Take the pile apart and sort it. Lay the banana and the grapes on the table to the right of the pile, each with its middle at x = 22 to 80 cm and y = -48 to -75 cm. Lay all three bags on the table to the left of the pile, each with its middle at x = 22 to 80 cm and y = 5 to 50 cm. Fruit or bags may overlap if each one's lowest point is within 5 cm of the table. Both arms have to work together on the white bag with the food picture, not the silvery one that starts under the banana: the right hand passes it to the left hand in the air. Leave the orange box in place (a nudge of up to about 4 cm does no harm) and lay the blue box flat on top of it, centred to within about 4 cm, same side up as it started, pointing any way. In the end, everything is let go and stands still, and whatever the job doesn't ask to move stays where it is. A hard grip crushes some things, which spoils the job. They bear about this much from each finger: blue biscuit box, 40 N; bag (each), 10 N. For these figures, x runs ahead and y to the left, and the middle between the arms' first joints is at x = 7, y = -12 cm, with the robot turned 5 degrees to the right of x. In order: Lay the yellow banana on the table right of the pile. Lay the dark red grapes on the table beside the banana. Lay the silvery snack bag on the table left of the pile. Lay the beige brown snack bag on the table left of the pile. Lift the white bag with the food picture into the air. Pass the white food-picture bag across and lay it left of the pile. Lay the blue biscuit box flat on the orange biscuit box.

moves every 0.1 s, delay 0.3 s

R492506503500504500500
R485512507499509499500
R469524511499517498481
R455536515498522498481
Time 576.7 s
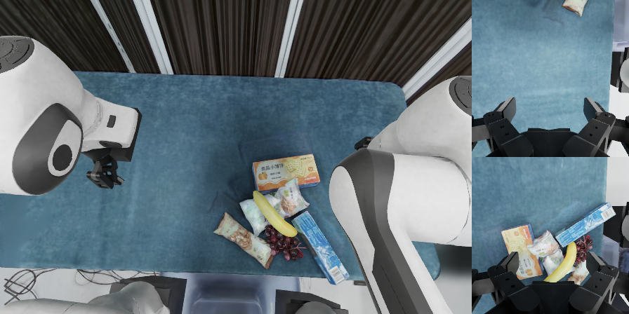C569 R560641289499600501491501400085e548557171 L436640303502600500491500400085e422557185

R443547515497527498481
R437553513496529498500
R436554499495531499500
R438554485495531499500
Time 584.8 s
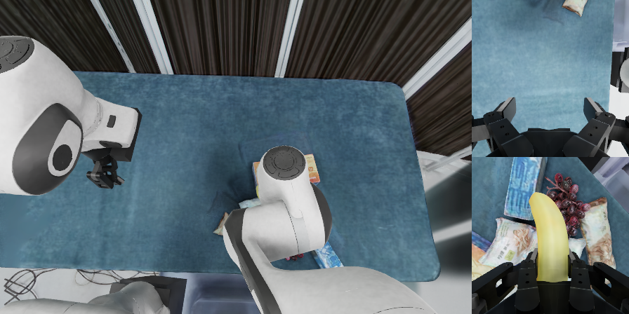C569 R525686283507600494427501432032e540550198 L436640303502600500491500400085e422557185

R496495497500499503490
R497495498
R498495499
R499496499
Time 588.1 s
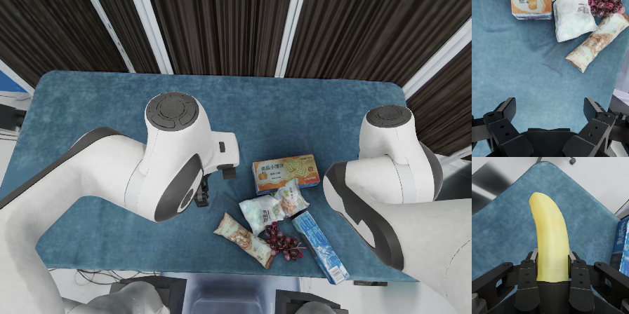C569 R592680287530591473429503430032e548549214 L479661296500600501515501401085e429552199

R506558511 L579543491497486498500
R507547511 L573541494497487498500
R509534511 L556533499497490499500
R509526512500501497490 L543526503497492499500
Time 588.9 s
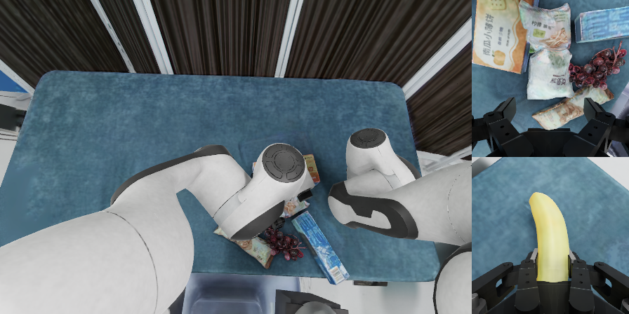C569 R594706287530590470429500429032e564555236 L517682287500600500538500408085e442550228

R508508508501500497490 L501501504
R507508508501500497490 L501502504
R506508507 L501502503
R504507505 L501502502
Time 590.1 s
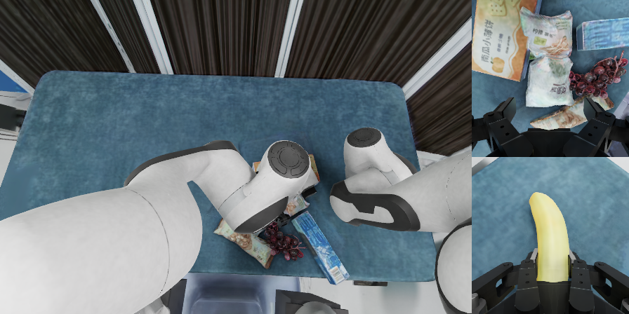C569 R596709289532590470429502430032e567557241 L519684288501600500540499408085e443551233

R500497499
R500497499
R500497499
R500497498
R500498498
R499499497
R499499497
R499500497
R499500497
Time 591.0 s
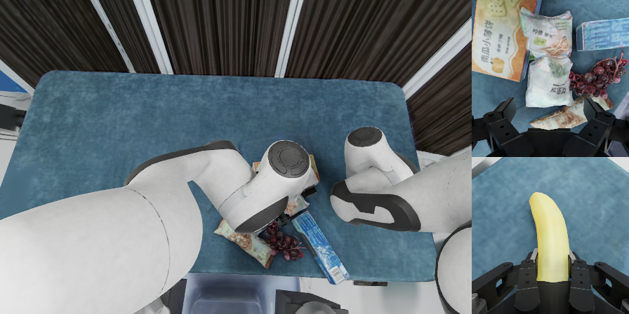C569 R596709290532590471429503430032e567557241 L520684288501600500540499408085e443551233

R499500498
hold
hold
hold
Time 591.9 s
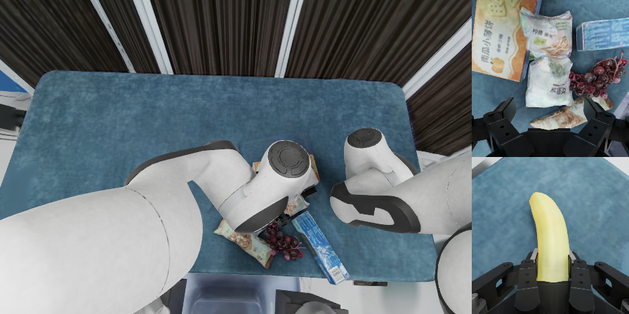C569 R596708289532590470429503430032e566557240 L520684288501600500540499408085e443551233

R500500500500500500516 L417487500
L407483498
R497487503 L404481496
R493474506 L406481493
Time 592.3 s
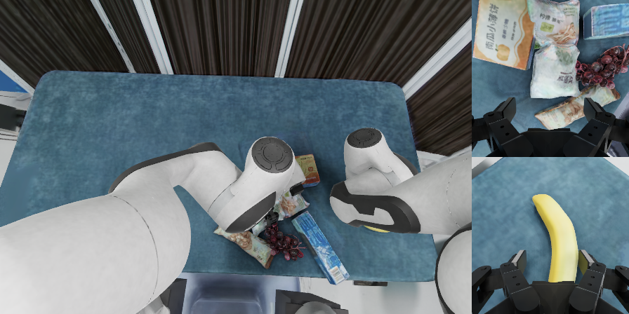C569 R596708289532590471429503430069e566557240 L510685290501600498540498409085e441550228

R487457508 L409481491
R480444507 L412483490
R464440496500495504500 L419484491
R449442485502490507500 L426486492501501497500
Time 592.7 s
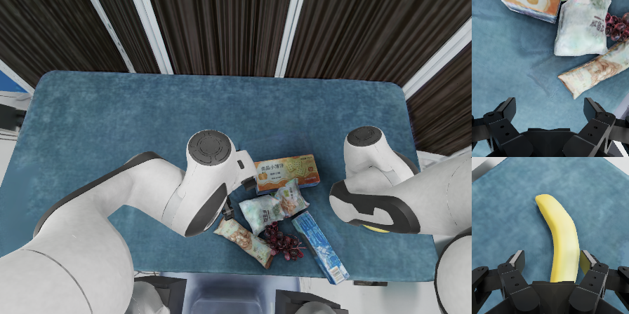C569 R595706290533590471429504430071e564556238 L483681292498600500541500409085e435550212

R431459469503485509515 L442489492
R421474457504483510515 L455491491
R413486455504481511515 L473494491
R410494460505481512500 L486496492
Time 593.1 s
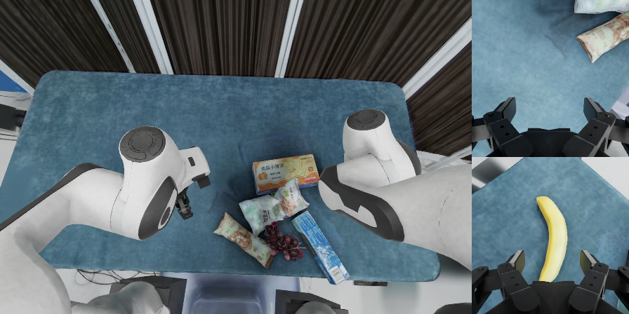C569 R586690292531592474433502426071e554551224 L459677293499600500542500409085e430552198

R411496463506481512500 L494497493
R412497464506481513500 L496498493
R419497462506482513500 L497498493
R425497460506483512500 L497498493
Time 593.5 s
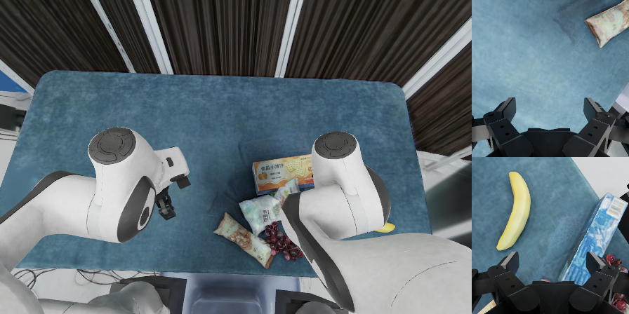C569 R562686281526595482447499415085e542549203 L451676292500600501542501409085e429554192

R441496465505487510500 L497498494
R455496470504489509500 L498498496
R474497480503493506500e453538436 L500498497
R490498488502496504500e458532452 L502499498
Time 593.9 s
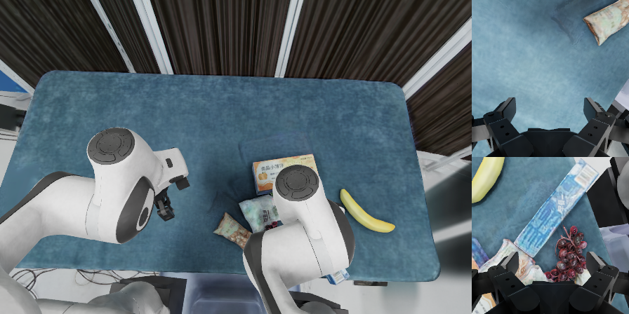C569 R538686271519598491463498407085e541553184 L450676291500600500541500409085e429554191

R501497495502497501500e473523469 L503500499
R503497498e494510486 L503501500
R496497497500499504500e510497499 L504501500
R489500495499499506500e516491506 L504501500
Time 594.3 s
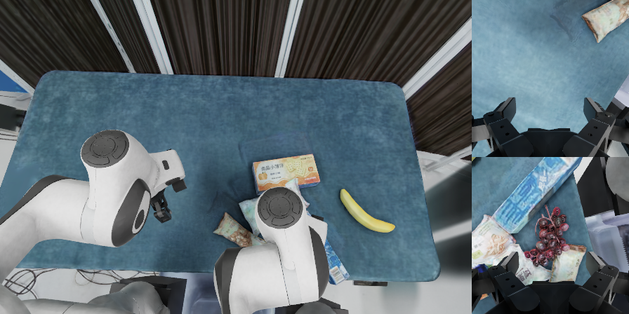C569 R529686265516599494469499405085e532561169 L449675291500600501540501408085e428555189

R488501495498499506500e516489509 L503501500
R490501495499499505500e517489509 L503501501
R492499497499499504500e518488510 L502501501
R495498499e518488510 L502501501
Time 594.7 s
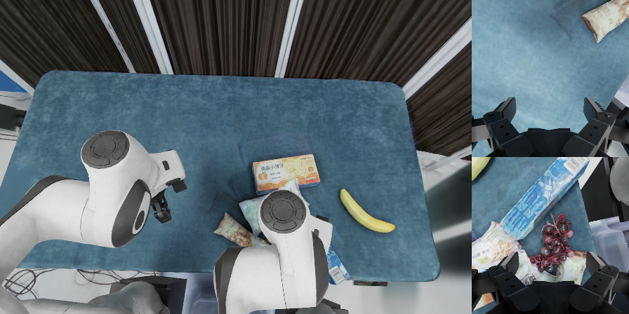C569 R531685266517598496469501405085e527565164 L449675290500600501540501408085e428556188

R497497501e521485513 L502501501
R497498500e522483515 L502501501
R497499500e522482516 L502501501
R497499500e522482516 L502501501
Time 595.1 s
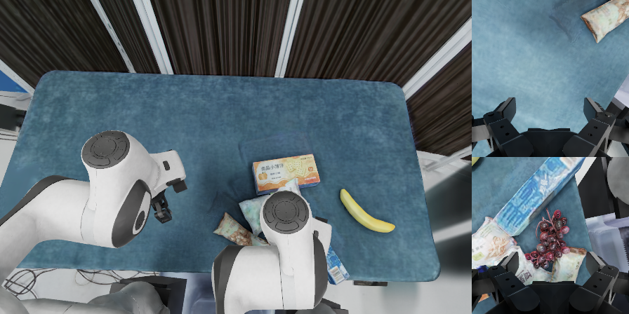C569 R530685265514599495470500405085e526567163 L449675290500600501539501408085e428555188

R497500501e522481517 L502501501
R497500500e522481517 L502501501
R497500500e522481517
R498500500e522481517
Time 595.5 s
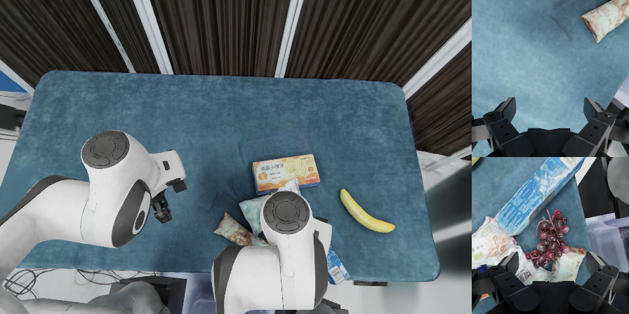C569 R529685265514599495470499405085e526567162 L449675290500600501540501408085e428555188

R498500500e522481517
R498500500e521481517 L501499502
Re521481517 L501499502
Re521481518
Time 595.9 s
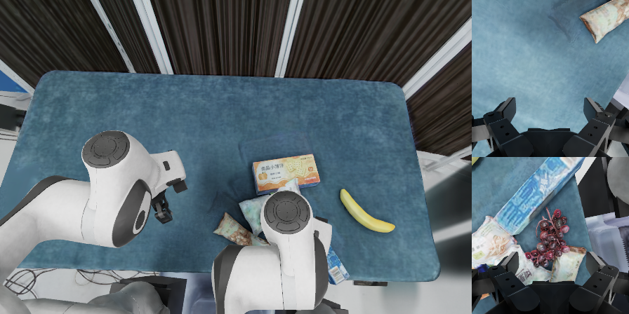C569 R529685265513599495470499404085e526567162 L449676290501600500540500408085e428555189

Re521482518
Re520482518
Re520482518
R502512499
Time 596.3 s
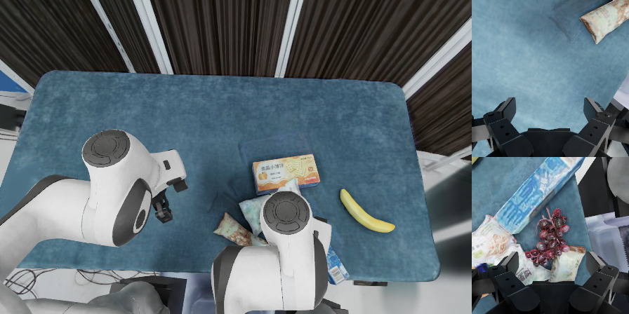C569 R529685265513599495471499404085e525567162 L450676290501600500540500408085e428555189

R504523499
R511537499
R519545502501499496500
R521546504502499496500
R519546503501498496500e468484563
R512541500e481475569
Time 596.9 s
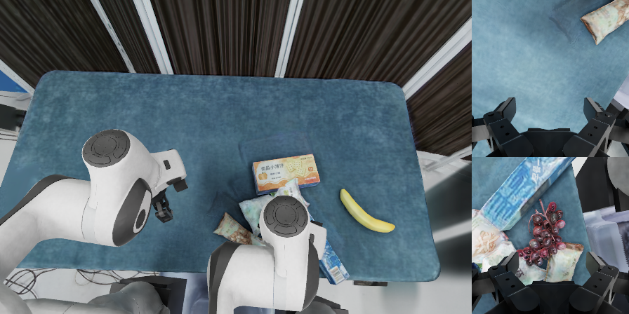C569 R527692263510599494470497404085e518569165 L450676291501600501540500408085e428555189

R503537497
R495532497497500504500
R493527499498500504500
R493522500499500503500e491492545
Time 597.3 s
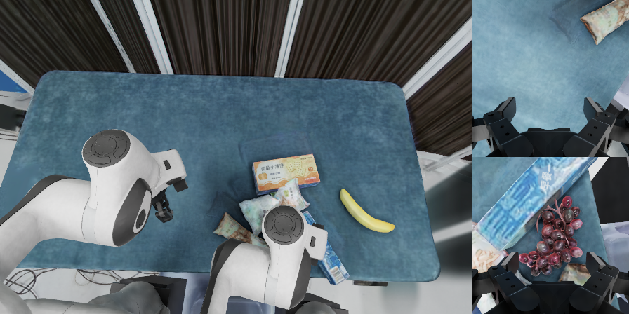C569 R534704264517599498472502404085e506571175 L450676291501600501540500408085e428555189

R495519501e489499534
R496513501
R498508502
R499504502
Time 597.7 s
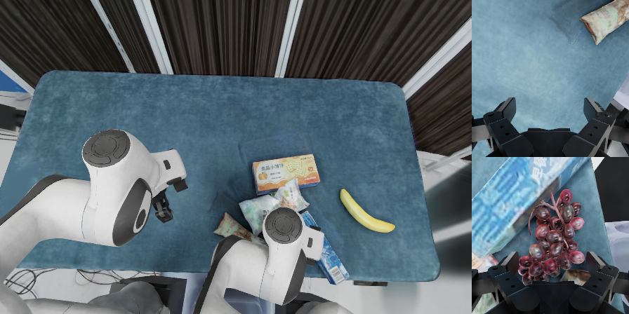C569 R533711263515599495472500404085e504566189 L450676291501600501540500408085e428555189

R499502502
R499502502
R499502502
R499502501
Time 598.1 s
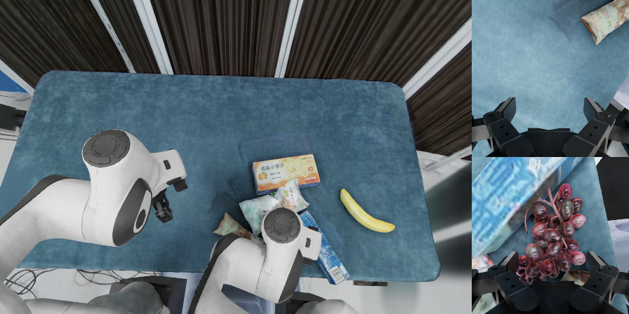C569 R533713264515599495471500404085e502567193 L450676291501600501540500408085e428555189

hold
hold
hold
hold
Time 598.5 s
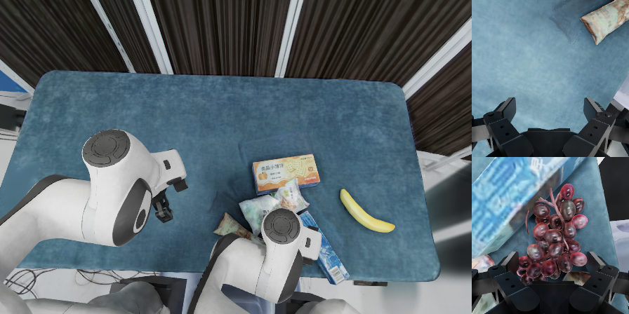C569 R533714264515599496472500404085e501567193 L450676291501600501540500408085e428555189

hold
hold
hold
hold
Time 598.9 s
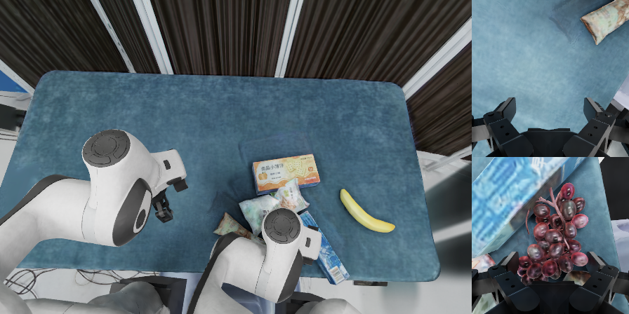C569 R533714264514599496472500404085e502567194 L450676291501600501540500408085e428555189

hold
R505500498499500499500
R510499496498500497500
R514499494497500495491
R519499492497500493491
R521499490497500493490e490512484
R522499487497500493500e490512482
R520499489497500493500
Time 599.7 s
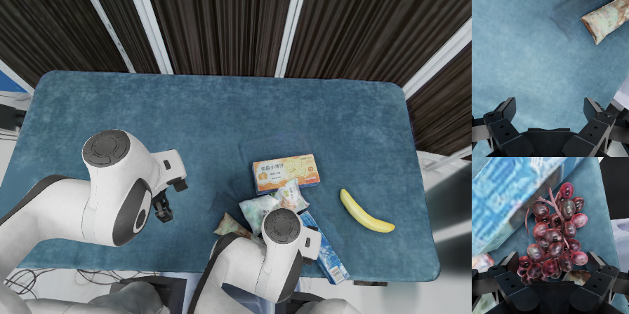C569 R533714264514599496472500404081e502566194 L450676291501600501540500408085e428555189

R519499491498500493500
R517498495499499493500
R515497498500499493500
R515497499500499493500
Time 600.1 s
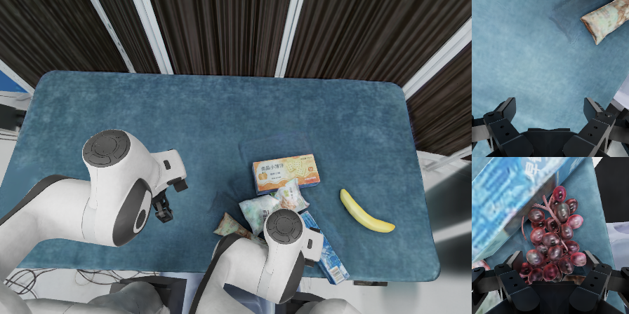C569 R534714262514599494471498404075e502567194 L450676291501600500540500408085e428555189

R515496499500499493500
R515496501501499494500
R513496503501500494500
R509497504501501496500
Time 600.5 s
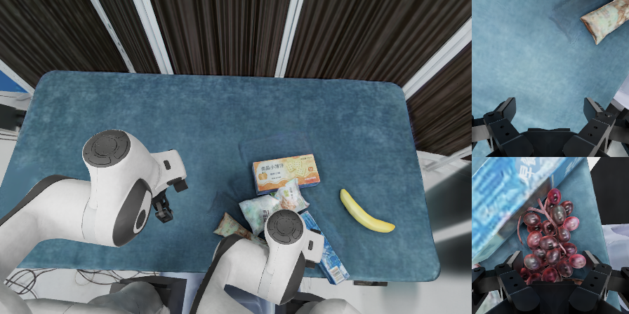C569 R535715261515599492471497404075e501567193 L450676290501600501540500408085e428555189

R504498503
R500499502
R498500501
R496500500
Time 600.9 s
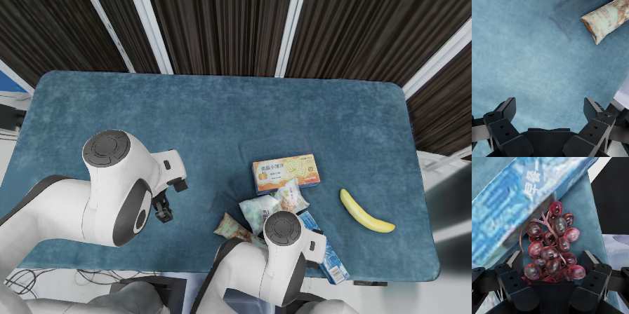C569 R538714261520598493472499404075e499570190 L450676290501600501540500408085e428555189

R496500500
R496501499
R495501499
R495501499
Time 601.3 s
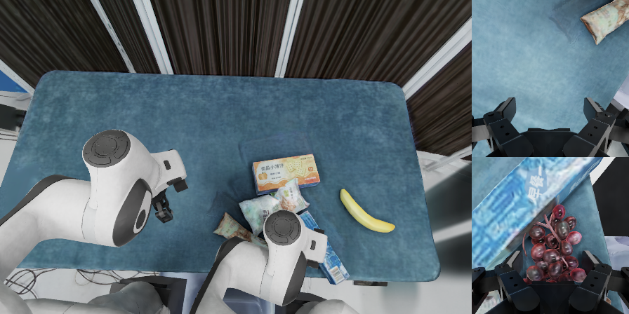C569 R539714261521597493472500404075e498571189 L450676290501600501540500408085e428555189

R495501499
R496501499
R496501498
R497501498
R498501499
hold
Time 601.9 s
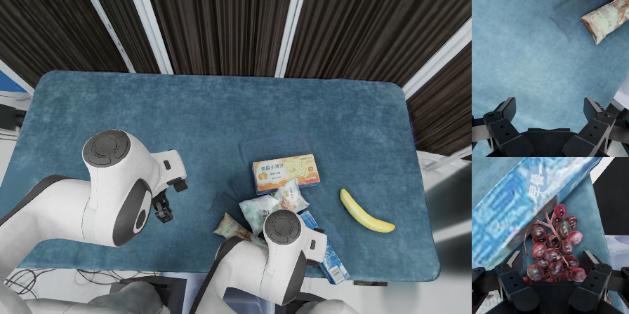C569 R539713261521598493472499404075e499570189 L450676290501600501540500408085e428555189

hold
hold
R502500501
R502500501
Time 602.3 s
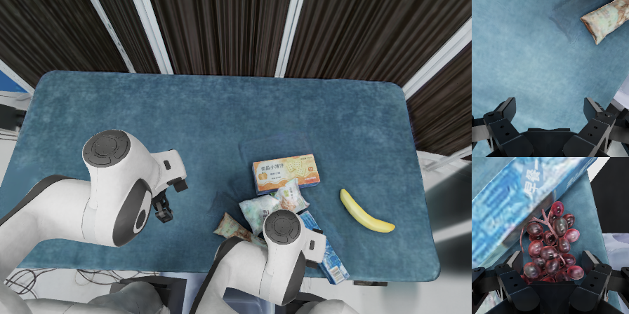C569 R538714261520598492472498404075e499570190 L450676290501600501540500408085e428555189

R502500501
R502500501
hold
hold
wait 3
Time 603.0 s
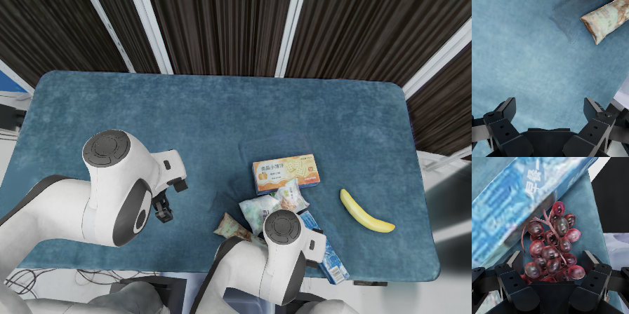C569 R538714261520598493471499404075e499570190 L450676290501600501540500408085e428555189

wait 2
R500500499500499500462
R500500499500499500462
R500500499500499500462
R500500499500499500477
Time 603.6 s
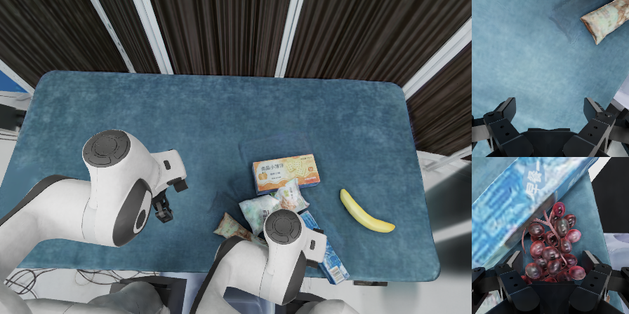C569 R538714261520598493471499404075e499570190 L450676290501600501540500408085e428555189

R500500498500499500483
R500500499500499500483
R500500499500499500483
hold
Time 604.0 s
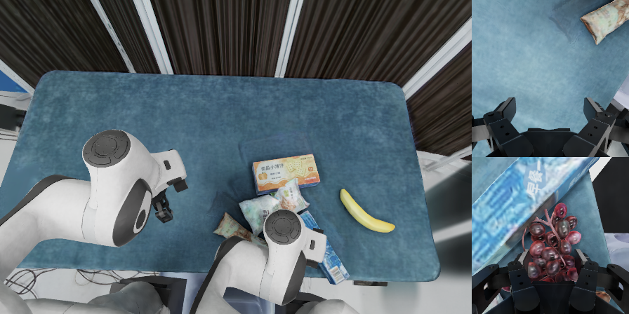C569 R538714261520598493471499404054e499569190 L450676290501600501540500408085e428555189

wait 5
R499489499
R497479499
R495465497
R494455495
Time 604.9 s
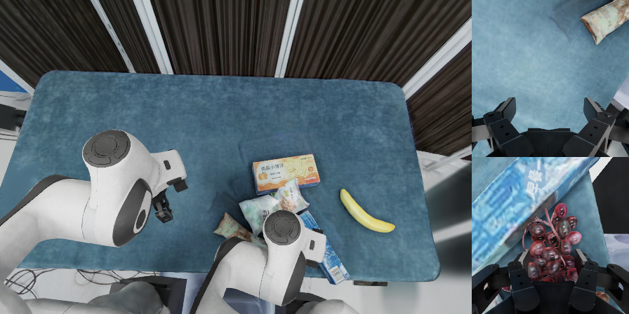C569 R538714261520598493473499404054e500569189 L450676290501600501540500408085e428555189

R498452500502502497490e482641365
R502447511507502494490e481657373
R503454520511501494490e486638402
R502466523512500496490
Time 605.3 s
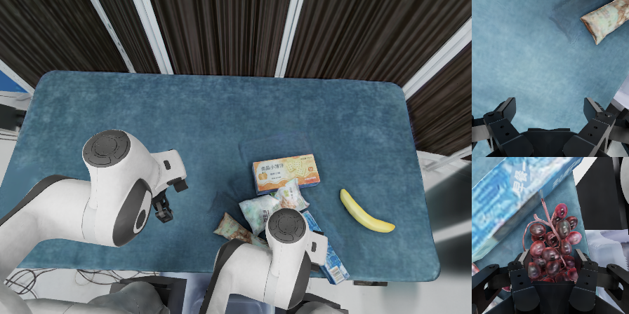C569 R535709256515598486473491404054e503573177 L450676290501600501540500408085e428555189

R500479520510500498490e497566468
R499490513506501500490e497531489
R497497507503501502490
R496500503501502503490
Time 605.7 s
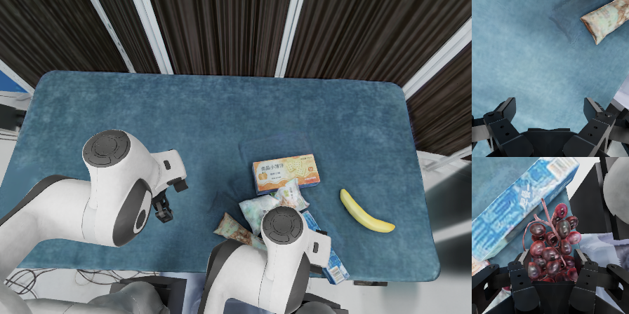C569 R536698257521597490473496404054e499602151 L450676290501600501540500408085e428555189

R497499503e497503502
R500498505e497503502
R501497506e497503501
R500497505
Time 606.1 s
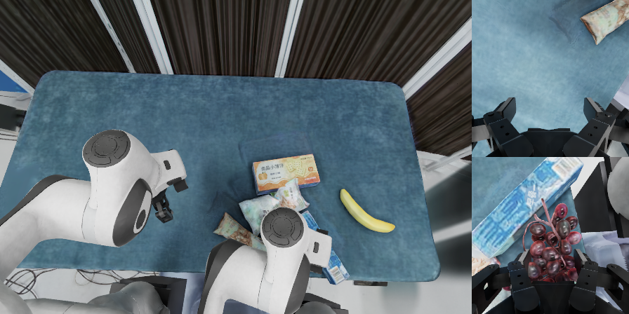C569 R535697258520598492472498404054e499608148 L450676290501600501540500408085e428555189

R499498504
R498498502
R497499501
R497500500e501496500
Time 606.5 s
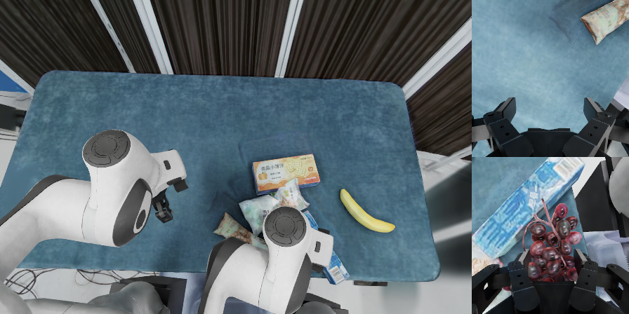C569 R536697259520598493471499404054e498609149 L450676290501600501540500408085e428555189

R497500500e501495501
R497500500
hold
hold
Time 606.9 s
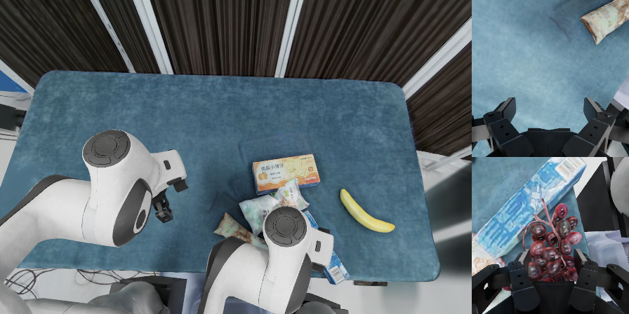C569 R536696260520598493471499404054e498610149 L450676290501600501540500408085e428555189

hold
hold
hold
hold
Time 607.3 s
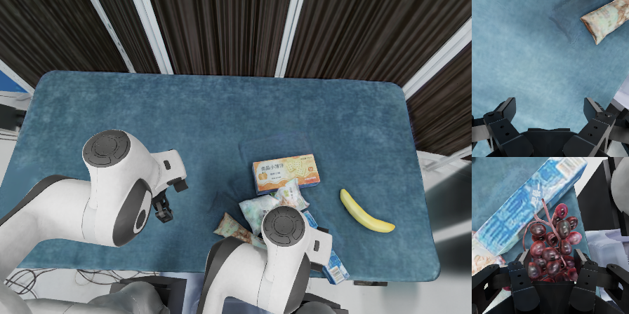C569 R535696260520598494472500404054e498610149 L450676290501600501540500408085e428555189

R499500499e501495501
R495498499499499500490e502488502
R488496499497498500490e503478506
R481492500496496501490e506464510
R474488501494495501490e509447517
R469483504493494502490e513431524
R466478510493494503490e518418533
R465474517494494505490e524409543
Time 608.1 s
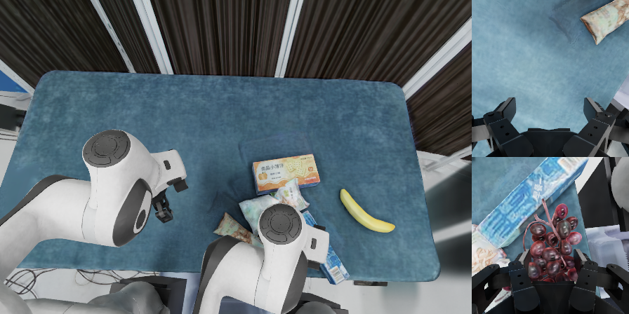C569 R532694261519598494474499403054e499607149 L450676290501600501540500408085e428555189

R466470526495495506490e530404554
R472467536496496507490e536403565
R480466547496497508490e543405576
R491468558497498508490e550410586
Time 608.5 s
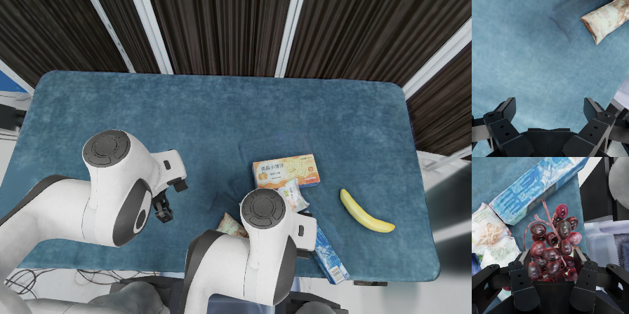C569 R524685265518598492482495402054e502592155 L450676290501600501540500408085e428555189

R505472568498500508490e556418595
R520479577499502508490e562428601
R535489582500503507490e567441606
R550501584500505506490e570454608
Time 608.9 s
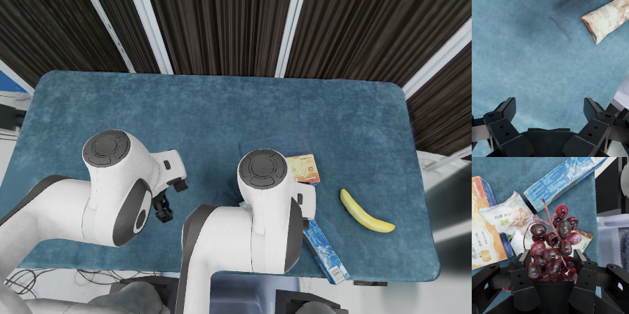C569 R521672280513599494487496401053e512570170 L450676290501600501540500408085e428555189

R562515581500506504490e571468607
R573528576500507502490e571481605
R580540569499507499490e569493600
R584550559499507498490e565504594
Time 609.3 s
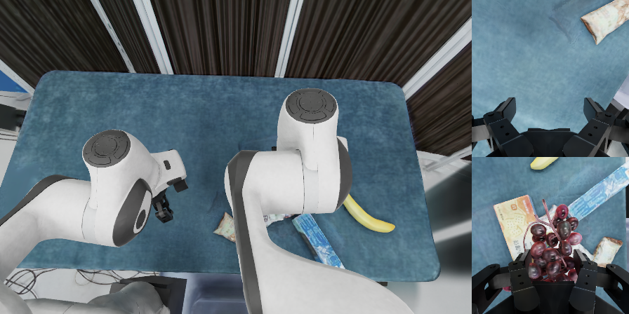C569 R536664303509600498485499401053e529553194 L450676290501600501540500408085e428555189

R584556548498506496490e560512586
R579560538498505495490e553518577
R571560528497503494490e546522568
R561556521497502494490e539523558
